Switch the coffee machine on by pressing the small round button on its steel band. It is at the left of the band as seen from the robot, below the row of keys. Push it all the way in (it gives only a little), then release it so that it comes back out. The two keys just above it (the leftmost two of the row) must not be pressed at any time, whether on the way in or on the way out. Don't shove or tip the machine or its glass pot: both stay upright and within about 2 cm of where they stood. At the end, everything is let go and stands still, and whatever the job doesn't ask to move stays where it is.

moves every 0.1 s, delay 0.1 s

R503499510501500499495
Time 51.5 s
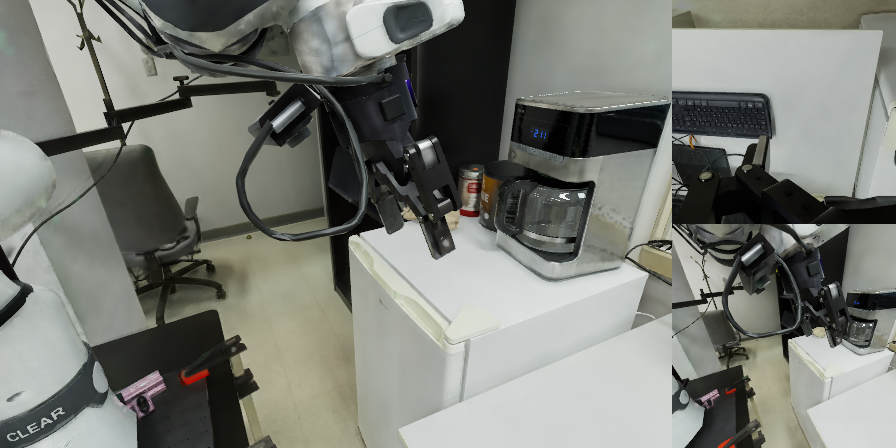C525 R520544332530595491470518593084e390443319

R506498521502500498495
R512496541503501495486
R517495558504501493490
R523493574506501492480
R527492583507502492489
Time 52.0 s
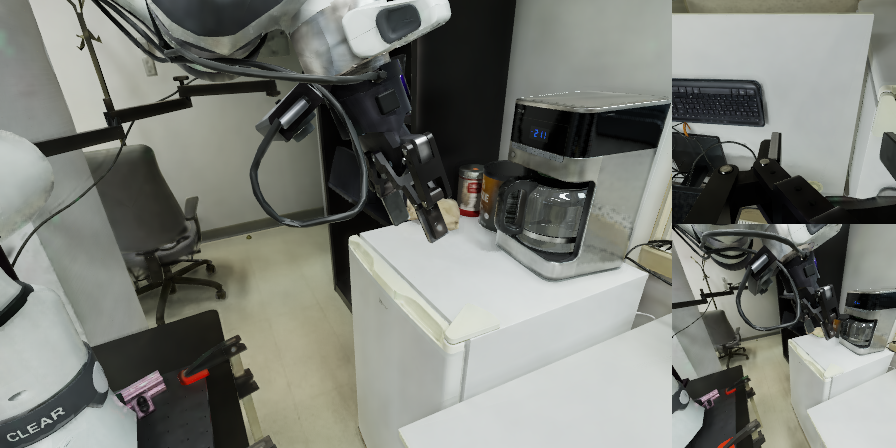C525 R522543342535593493470519594068e392442320

R531492588508502492478
R534493590508502492487
R536494590508502492476
R538494589508502491485
R541494586507502491476
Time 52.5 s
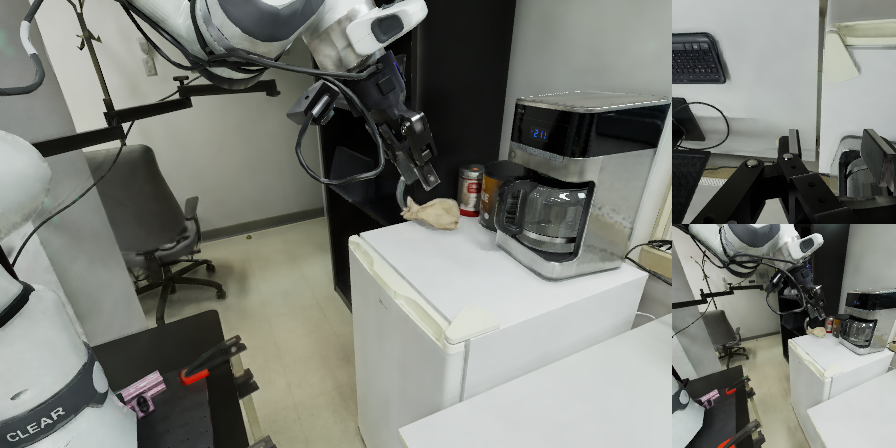C525 R529540374546589500473514595042e403440326

R544495585507502491482
R546495585508502491478
R548495586508502491487
R550495587509502491480
R552496587509502491489
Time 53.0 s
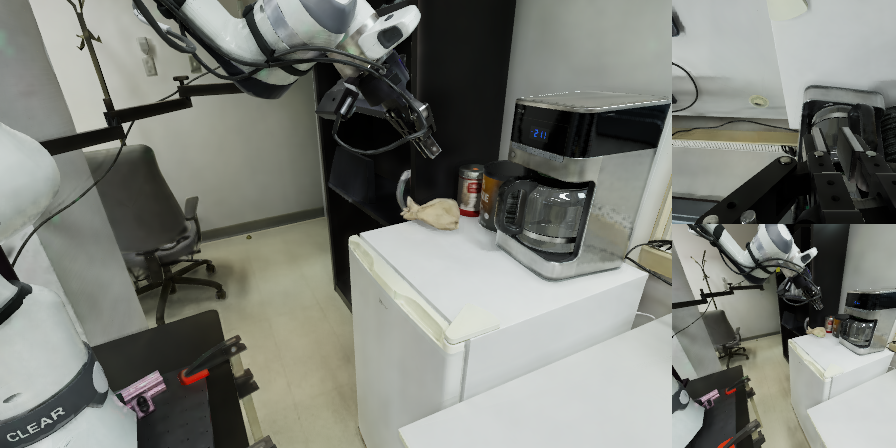C525 R540538405557582506475511596010e421441334

R556497584509503492492
R559498583508504492500
R560500578507504492500
R560502573506503492500
R557504558505503493500
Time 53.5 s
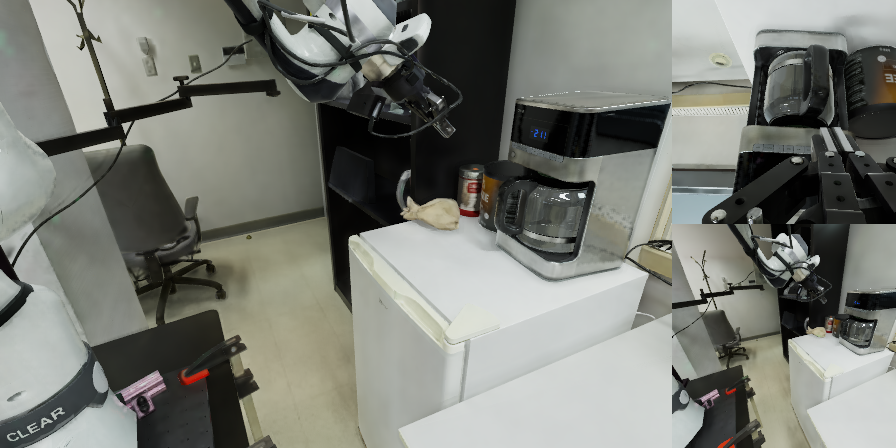C525 R556536433566574513476504597000e445448340

R555504546504503494500
R548503532503503495500
R541501523502503495500
R532500515502502496500
R524498511501502496500
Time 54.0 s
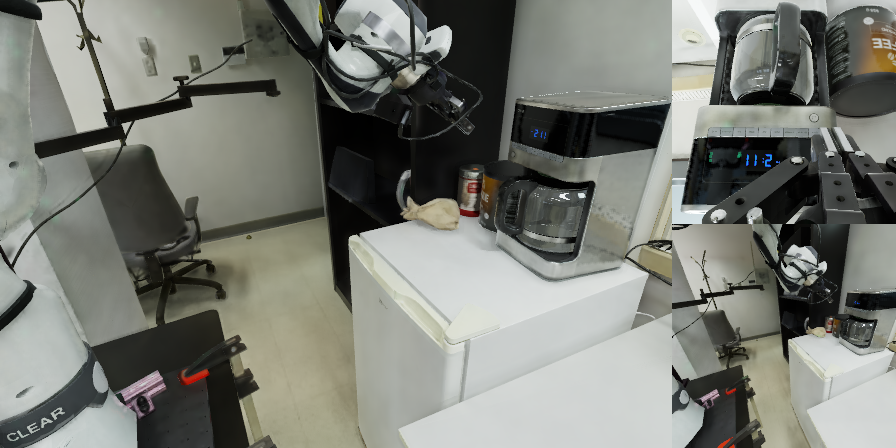C525 R570539447570570517477500597000e460458347

R518497507500502497500
R514496506500502497500
R511496504500502497500
R509496503500502497500
R508496502499502498500
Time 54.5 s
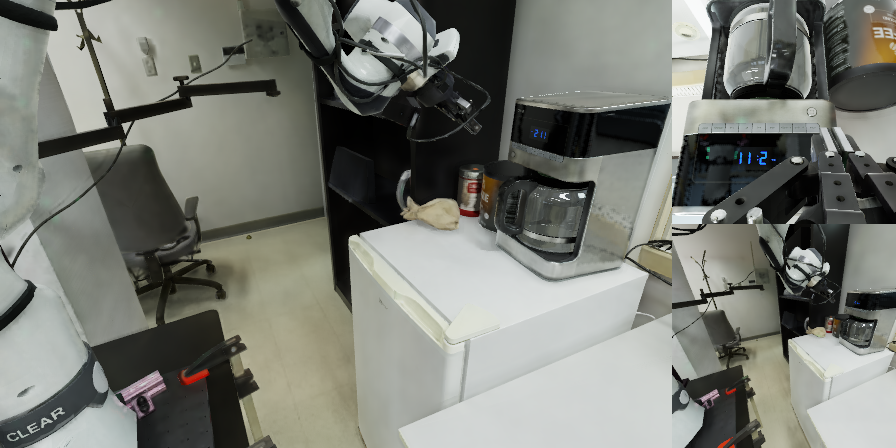C525 R574539449571568517477499597000e463461349

R507496502
R507496502
R506497501
R504499501
R503500500
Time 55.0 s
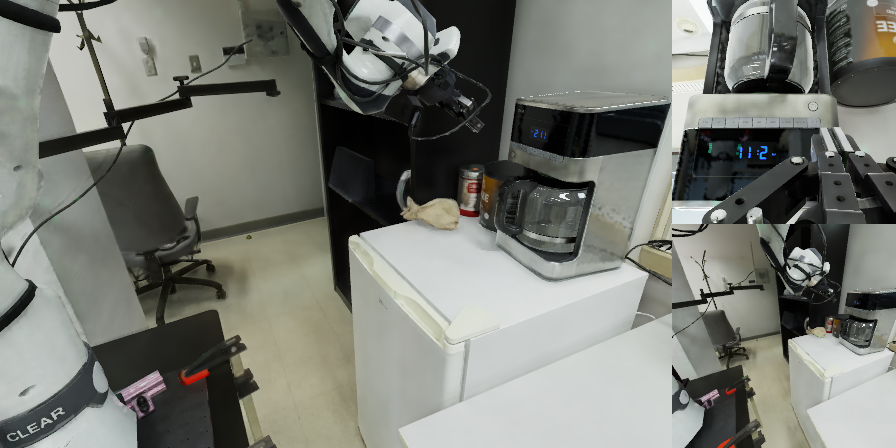C525 R576538449572568516479500598000e463462350

hold
hold
hold
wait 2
R504510501
R509520502
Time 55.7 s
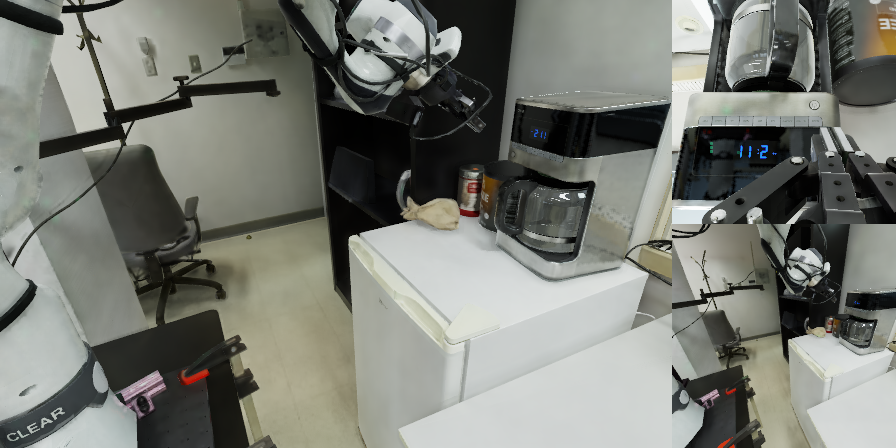C525 R576539449572567515479500598000e464463350

R519534505
R527545508501499500500
R535546512
R539542515502498500500
R537529517503497500500
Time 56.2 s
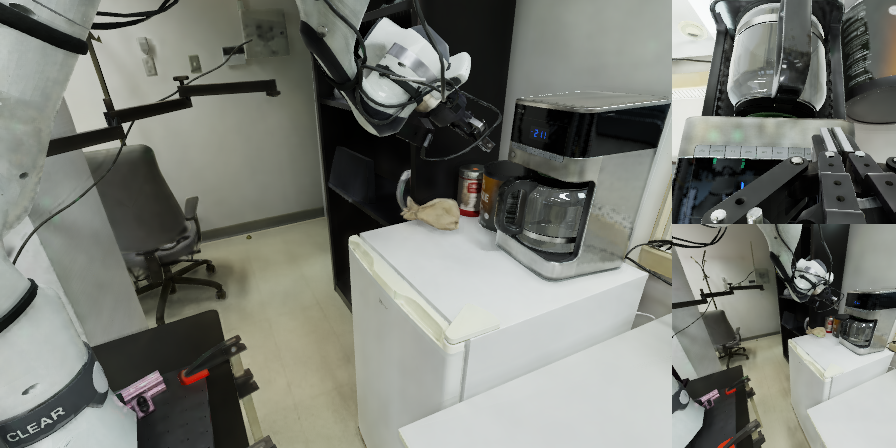C525 R583551449573567513481503598000e470470353

R534516518503497500500
R526506516503496500500
R520500514502496500500
R514498512502496500500
R510498510502496501500
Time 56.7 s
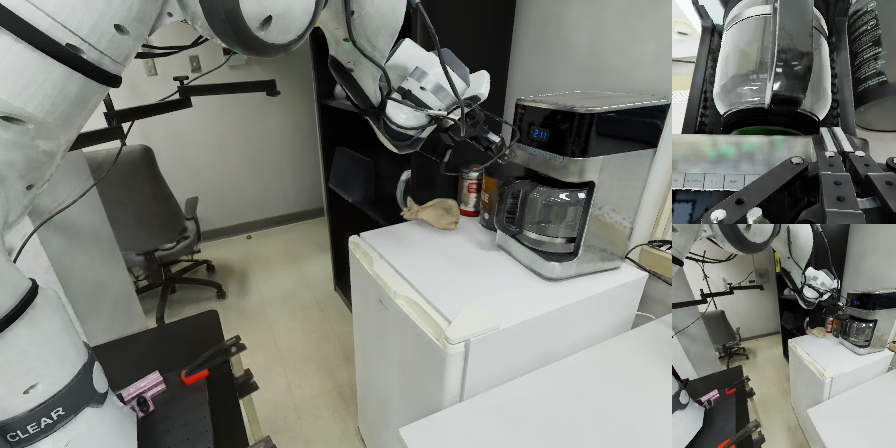C525 R593557451573567513481502598000e476481357

R508499509502496501500
R506499508502497502500
R505500508502497502500
R505500508502497502500
R505500507501497502500
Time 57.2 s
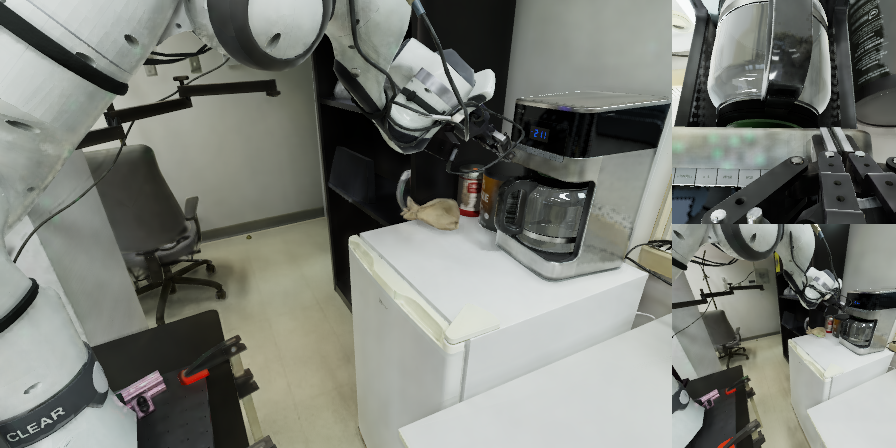C525 R596557452574566514481502598000e477483358

R505500507501497502500
R504500506501497502500
R503500505502497502500
R503500505502497502500
R503499504502497502500
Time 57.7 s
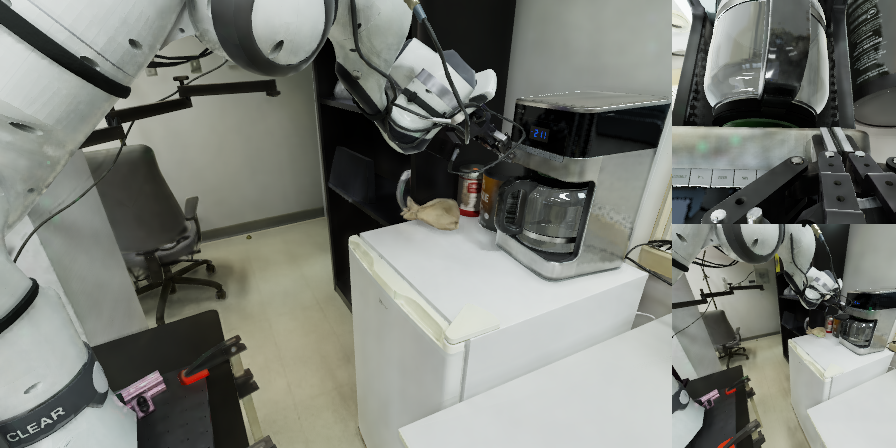C525 R597557453574566514480502598000e478484358

R503499504502497502500
R503499504502498501500
R503499503
R503499503
R503499503
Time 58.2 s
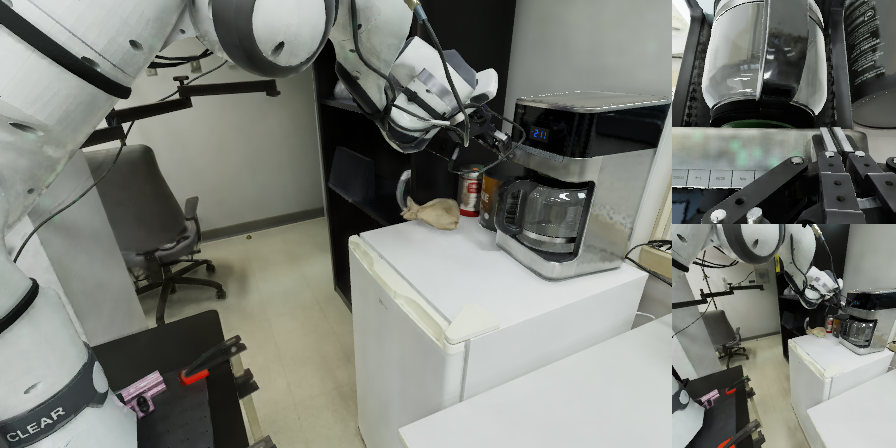C525 R596557454573567514479501598000e478484358

R496499501
R488499499
R475497497
R463496492
R451488486500499500533
R443479480500500500533
R444472476499501500540
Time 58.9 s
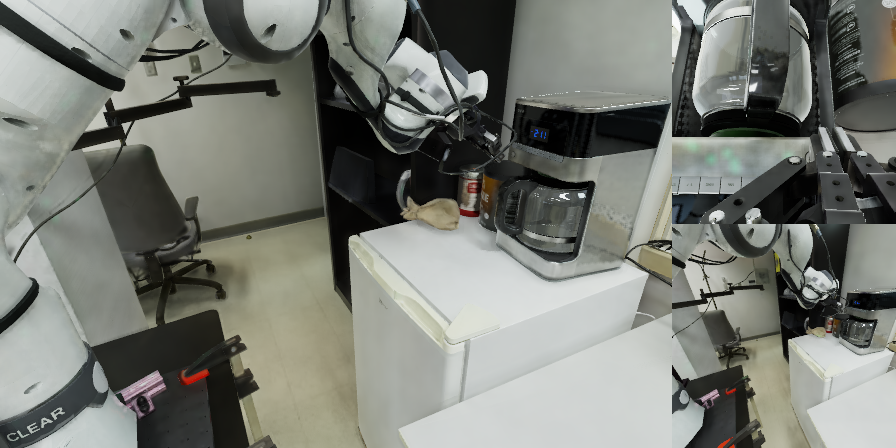C525 R590557456572567518477499597007e475480358

R446469473499501499540
R454473474499501499540
R462479475499502500540
R471487477499502500540
R477494479499502501537
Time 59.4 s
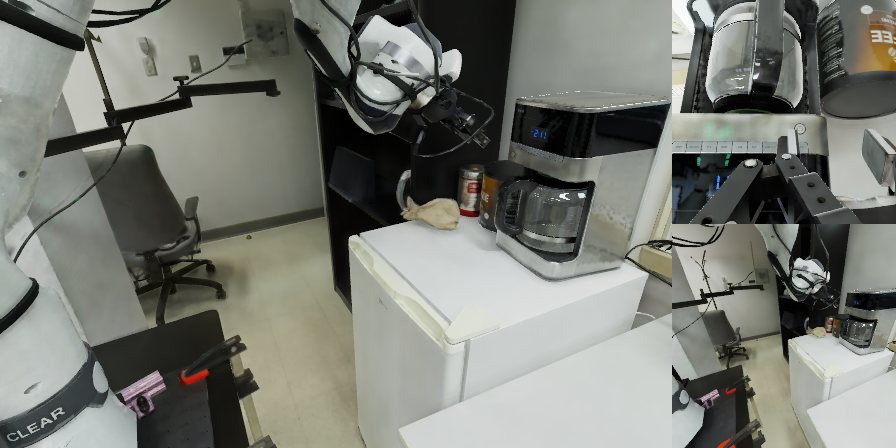C525 R578547454573566518476499597051e467467354

R483499480499502501529
R486501482500502501520
R487502483500502501511
R488501485
R488501486
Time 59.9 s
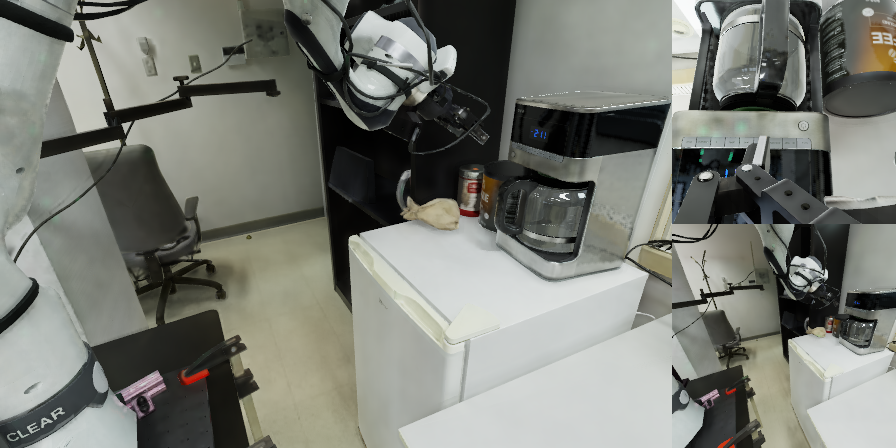C525 R575545452573566517477500597084e465464353

R489501487
R490503490
R492506494
R494507497
R498506500
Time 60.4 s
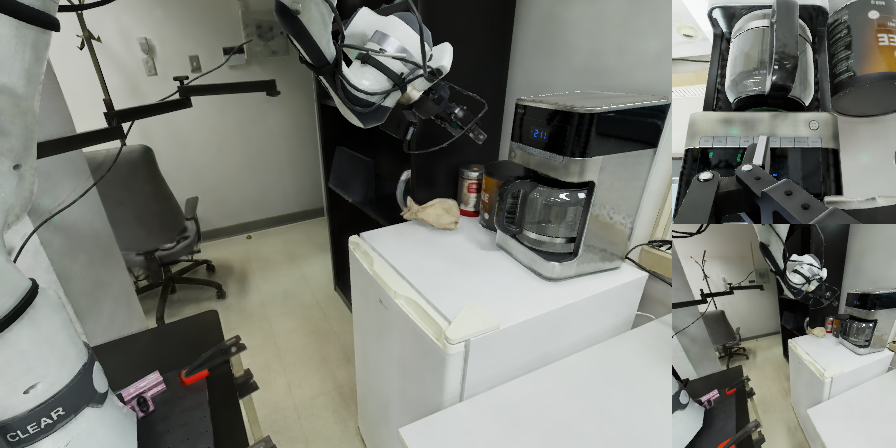C525 R573545448573567516478500598084e462461351

R500503502
R502501503
R503499503
R503499503
R503499503
R503499503
R503500503
R503500503
R503500503
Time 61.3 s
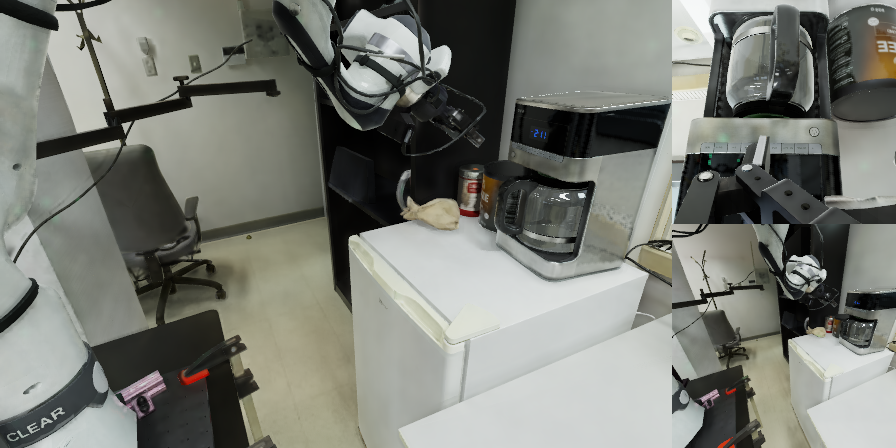C525 R572546448572567516478500598084e462461351

R502500503
R502501502
R501502502
R501502502
R500502502
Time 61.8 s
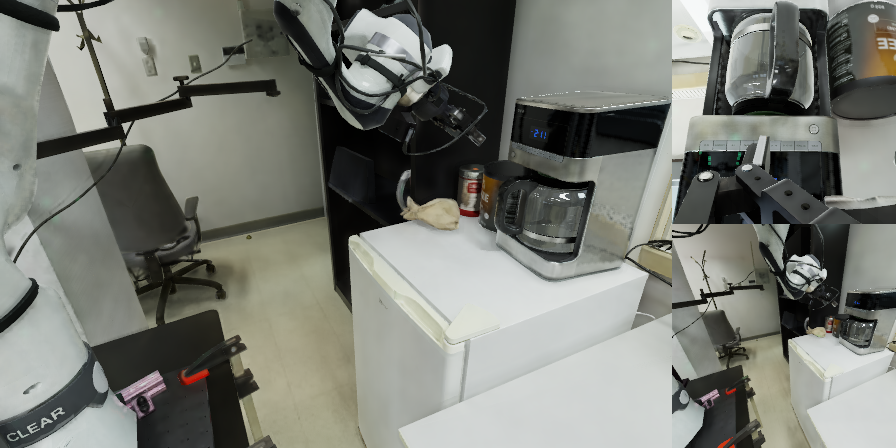C525 R573545448573567516478500598084e462461351

hold
hold
hold
hold
hold
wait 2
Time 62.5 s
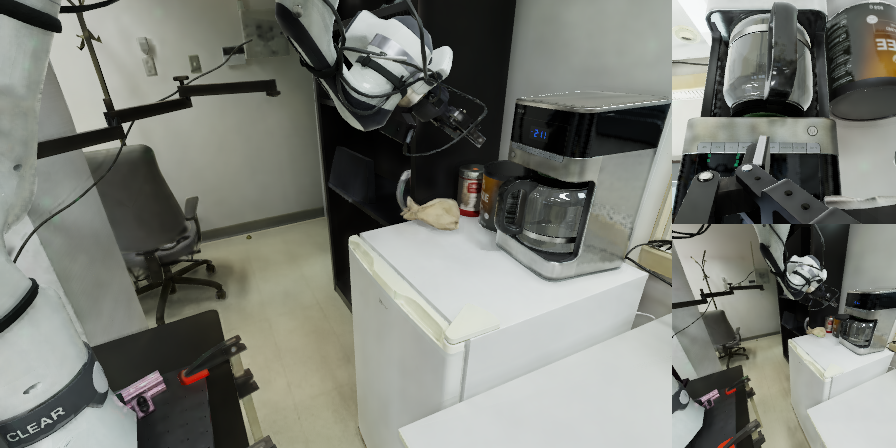C525 R573546449573567517478500598084e462462351

hold
hold
hold
hold
hold
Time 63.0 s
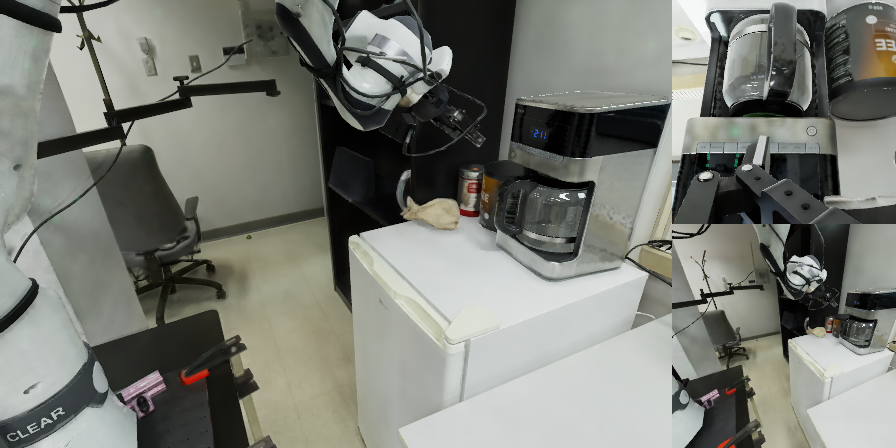C525 R573546449573567517478500597084e462462351

hold
hold
hold
hold
hold
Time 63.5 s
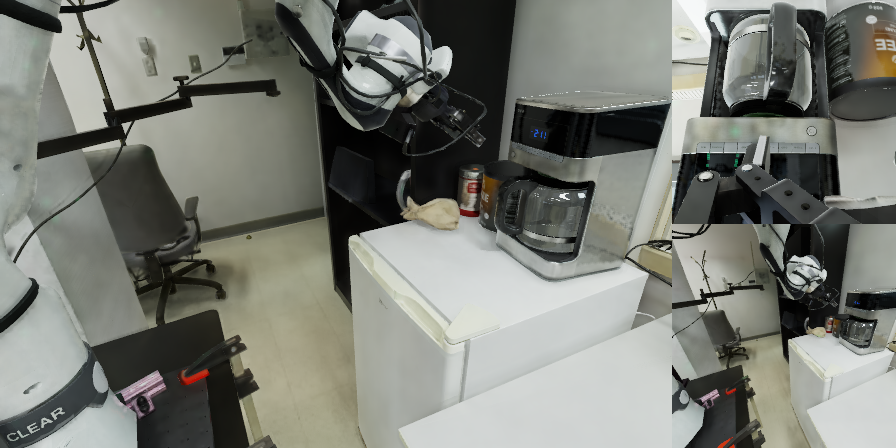C525 R573546449573567517478500597084e462462351

done
